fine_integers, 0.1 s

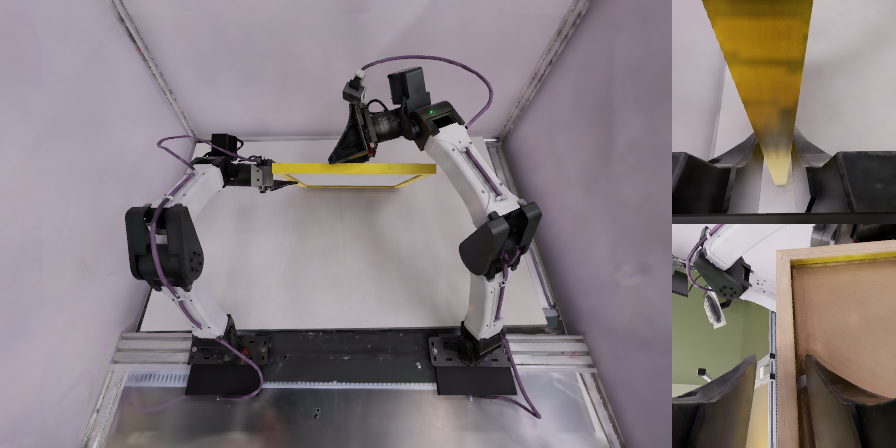R 319 29 379, -22 96 -15, 48 -2 -88, 40. L 410 146 208, 11 -98 -19, -84 1 -55, 21. Camera -120 10 856, 51 3 -86, 1 -100 -3
31890,2859,37887,-16168,-5961,-1920,4035,41022,14631,20792,10787,-17760,15598,2089

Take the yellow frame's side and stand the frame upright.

31464,321,40652,-16640,-6771,-6026,4022,40971,14634,20989,10953,-17736,15487,0
